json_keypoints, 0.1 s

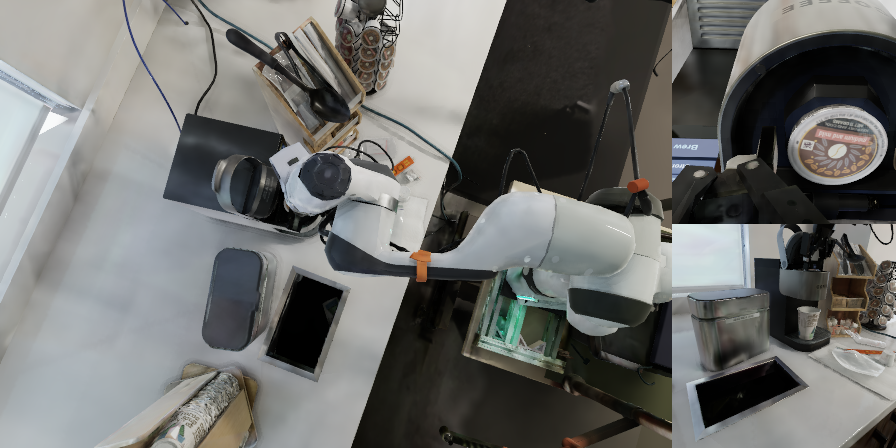R 706 61 302, 23 2 -97, -10 100 0, 64. Camera 579 167 1163, 3 -10 -99, -95 -32 0
{"arm": {"points": [678.3, 58.4, 418.5, 710.2, 19.5, 301.8, 702.2, 102.7, 301.8]}}

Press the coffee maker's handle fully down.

{"arm": {"points": [677.6, 58.3, 421.0, 708.2, 19.0, 304.1, 700.2, 102.3, 304.0]}}
